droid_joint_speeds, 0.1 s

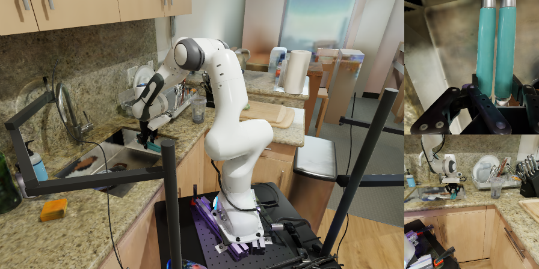R joints 14 28 15 -118 -12 146 -6, 519 297 139, 2 1 -100, -68 73 0, 48. Camera -659 302 845, 85 -22 -49, -25 -97 1

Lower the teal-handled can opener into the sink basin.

[0.17, 0.35, -0.15, 0.02, -0.10, 0.25, 0.13, 0.90]
